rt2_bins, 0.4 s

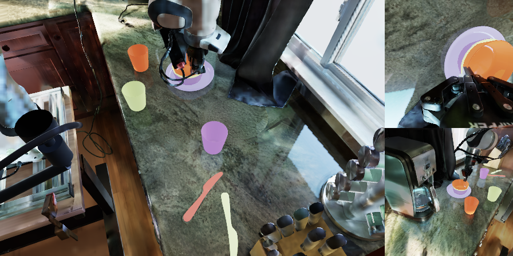R 572 -11 79, -1 25 -97, 1 97 25, 2. Camera 337 -672 679, 20 57 -80, 94 -34 -1

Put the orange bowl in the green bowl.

0 128 128 128 128 128 128 254
